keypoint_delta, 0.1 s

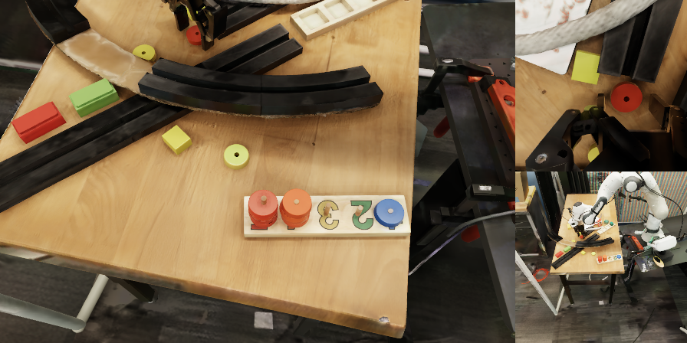R -100 531 526, 0 100 0, 71 0 -70, 54. Camera 544, 0 89 46, 100 0 0

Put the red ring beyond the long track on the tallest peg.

R500500500524500476476500524
